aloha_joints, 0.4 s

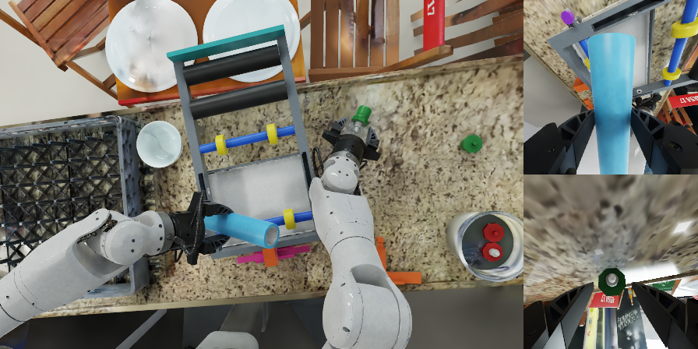R joints -154 71 98 -85 -4 15 20, 607 -334 43, 65 -28 -71, 41 91 1, 60. L joints 140 51 -150 -108 101 -28 43, 366 -30 242, 0 -60 -80, 99 -11 8, 52. Camera 476 -204 1101, 0 12 -99, 1 -99 -12
[2.447, 0.884, -2.610, -1.881, 1.758, -0.482, 0.744, 0.58, -2.687, 1.239, 1.712, -1.490, -0.072, 0.265, 0.354, 0.67]

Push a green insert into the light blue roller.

[2.447, 0.884, -2.610, -1.881, 1.758, -0.482, 0.744, 0.12, -2.742, 1.242, 1.719, -1.439, -0.071, 0.270, 0.343, 0.67]
